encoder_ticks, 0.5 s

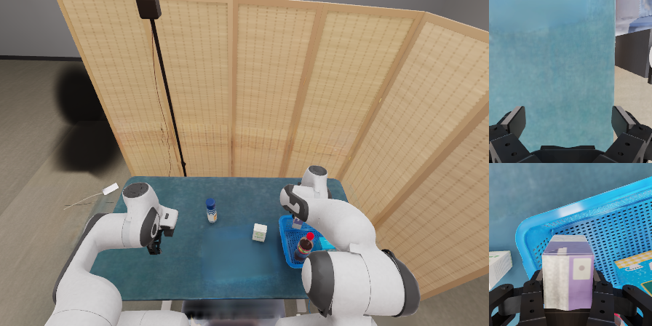R joints -2 -3 -3 -135 0 131 -37, 486 -292 206, -2 1 -100, -23 -97 0, 38. L joints 3 -47 5 -159 4 111 50, 297 292 298, 0 0 -100, -100 0 0, 85. Camera -85 -13 1155, 69 0 -72, 3 -100 3
2026,2015,2013,508,2048,3541,1630,38,2083,1512,2102,244,2089,3315,2618,85

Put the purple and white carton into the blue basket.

1983,2038,1957,503,2044,3581,1385,0,2083,1512,2102,244,2089,3315,2618,85
